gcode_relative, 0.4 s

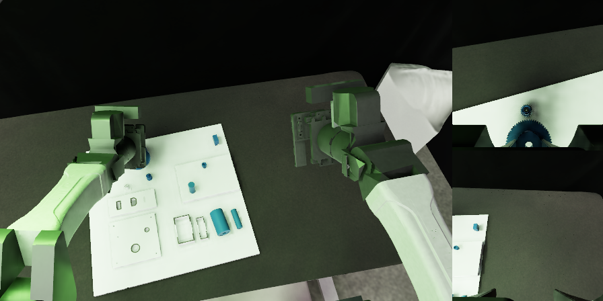R 334 -249 220, 72 1 -69, 0 -100 0, 74. L 479 140 71, 69 -16 -71, -22 -98 0, 30. Camera 14 -4 827, 50 -9 -86, -19 -98 0

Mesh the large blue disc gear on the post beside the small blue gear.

T2 G91 G1 X0.5 Y0.1 Z-6.8 A0.2 B0.2 C-0.1 S0.0
